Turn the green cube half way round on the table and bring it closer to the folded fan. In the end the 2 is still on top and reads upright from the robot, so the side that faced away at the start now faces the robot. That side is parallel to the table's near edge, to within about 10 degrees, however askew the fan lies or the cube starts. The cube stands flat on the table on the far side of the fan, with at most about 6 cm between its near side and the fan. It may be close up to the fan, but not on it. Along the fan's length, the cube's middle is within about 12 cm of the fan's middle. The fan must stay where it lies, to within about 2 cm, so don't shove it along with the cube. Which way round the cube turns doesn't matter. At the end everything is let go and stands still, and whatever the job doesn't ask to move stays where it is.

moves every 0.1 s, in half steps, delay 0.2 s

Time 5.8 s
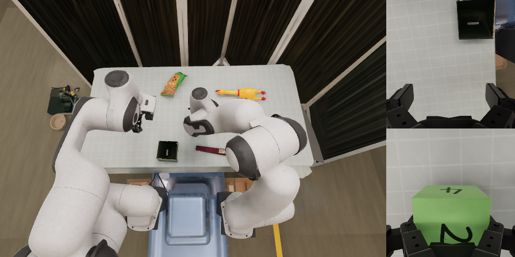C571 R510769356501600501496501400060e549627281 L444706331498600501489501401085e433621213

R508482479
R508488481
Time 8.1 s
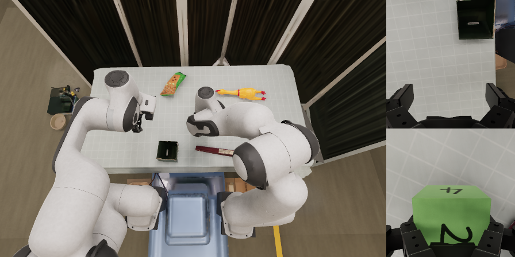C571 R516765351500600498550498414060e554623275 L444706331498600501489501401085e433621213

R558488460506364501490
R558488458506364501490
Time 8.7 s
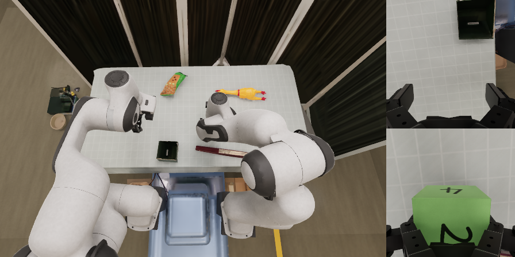C571 R529764343499600497600501499060e557619268 L444706331498600501489501401085e433621213

R551494466506376501490
R558502463506368501490
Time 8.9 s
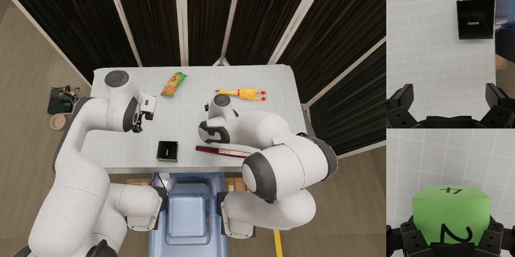C571 R532764341499600497597501524060e558619266 L444706331498600501489501401085e433621213

R562508463506362499490
R556522464506358499490
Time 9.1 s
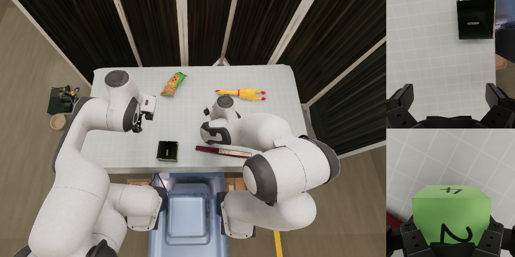C571 R535764339499600497585503553060e558618264 L444706331498600501489501401085e433621213

R551534466506356499490
R538542476506384499490
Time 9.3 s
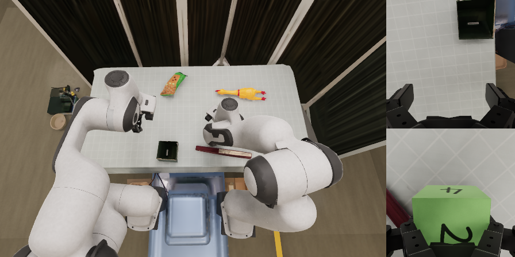C571 R539765336499600497562503578060e559617263 L444706331498600501489501401085e433621213

R528546483506410499490
R513544495504446500490
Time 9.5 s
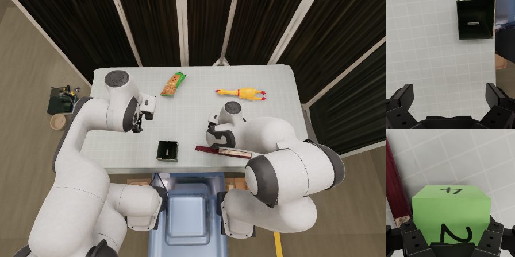C571 R543768334499600498531503595060e559617263 L444706331498600501489501401085e433621213

R504542502502470502490
R499534506502486502490
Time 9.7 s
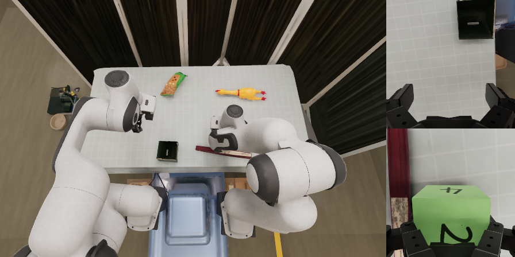C571 R546770332501600499510501600060e560618264 L444706331498600501489501401085e433621213

R497530508502492502490
R495522509
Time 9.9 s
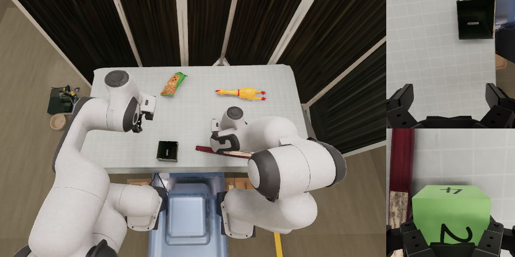C571 R546772331501600499503501600060e561618266 L444706331498600501489501401085e433621213

R493516511
R491512511
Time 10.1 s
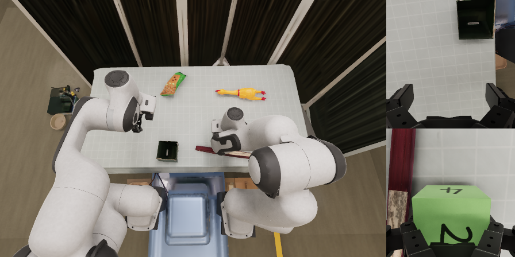C571 R547773331501600499501501600060e562619267 L444706331498600501489501401085e433621213

R491510511
R491510511
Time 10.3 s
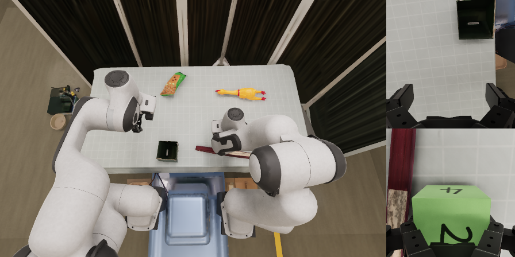C571 R547774331500600498501502600060e563619268 L444706331498600501489501401085e433621213

R491510513
R491510511
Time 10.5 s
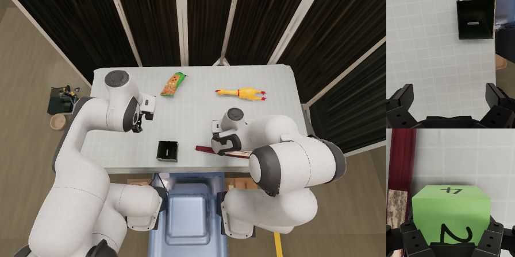C571 R547774331500600499500501600060e563619268 L444706331498600501489501401085e433621213

R493508509
R495506507
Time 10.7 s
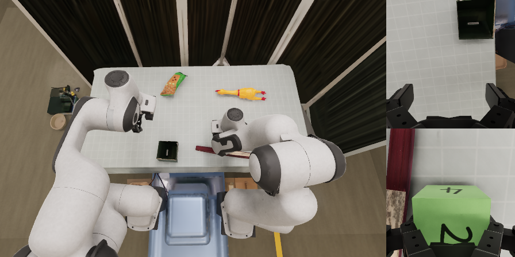C571 R547774331501600500500500600060e563619269 L444706331498600501489501401085e433621213

R498502504
hold
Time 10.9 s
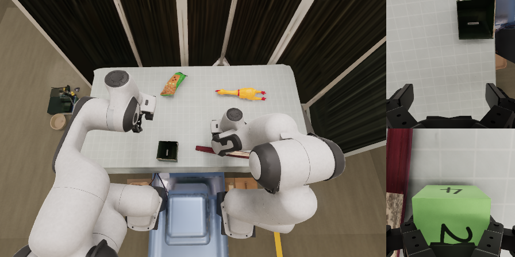C571 R546775332500600500500500600060e563620270 L444706331498600501489501401085e433621213

hold
hold
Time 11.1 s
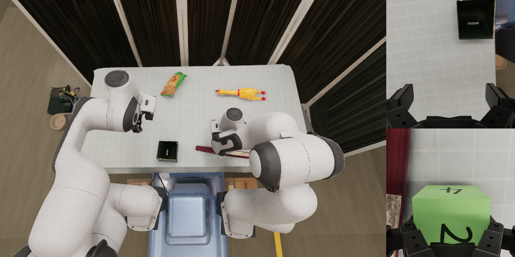C571 R546775332500600500500500600060e563620271 L444706331498600501489501401085e433621213

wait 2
R500498498500500500525
R500498498500500500525
